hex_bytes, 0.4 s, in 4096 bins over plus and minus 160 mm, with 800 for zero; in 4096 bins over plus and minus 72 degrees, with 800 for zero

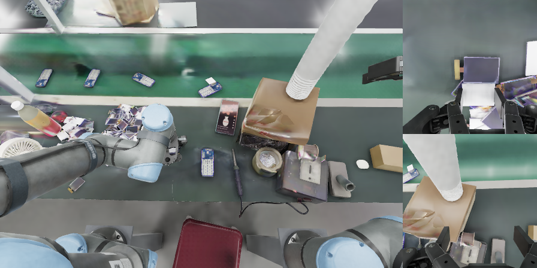R 400 340 297, 2 89 46, 100 -1 -3, 87. L -128 734 295, -4 99 12, -99 -2 -17, 45. Camera 750, -1 90 44, 100 1 0

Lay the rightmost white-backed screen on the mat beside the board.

8008008008008008000107FB8027B8800800800918
